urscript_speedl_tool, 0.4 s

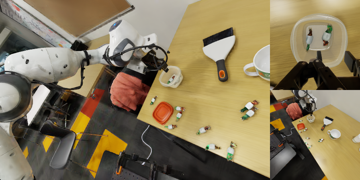R -270 522 566, 0 100 3, -68 -3 73, 46. Camera 631, -54 59 60, 74 67 0

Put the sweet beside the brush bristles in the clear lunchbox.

speedl(in_tool([0.122, 0.037, 0.028, 0.00, 0.00, 0.02]), a=5)
rq_move(120)
